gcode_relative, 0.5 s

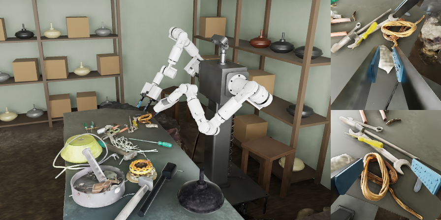R 486 -242 91, 58 17 -80, 33 -94 4, 80. L 443 -79 98, 36 -63 -69, -86 -50 1, 20. Camera 1035 1737 821, -32 -88 -34, -94 34 0

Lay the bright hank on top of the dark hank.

T1 G91 G1 X9.6 Y-7.6 Z17.7 A-0.1 B0.2 C-0.1 S79.3
T2 G91 G1 X0.0 Y0.0 Z0.0 A0.0 B0.0 C0.0 S20.4
